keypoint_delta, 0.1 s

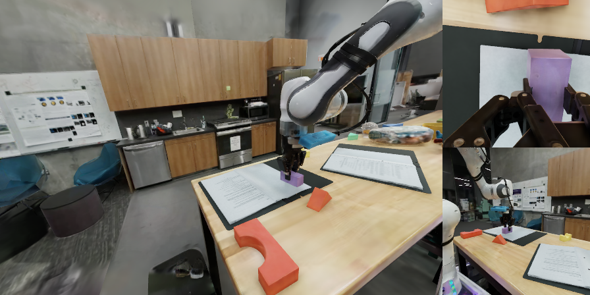R 240 302 521, 0 100 -2, -87 -1 -50, 31. Camera 369, -3 30 95, 100 10 0

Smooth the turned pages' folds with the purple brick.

R474491467474499487527501520
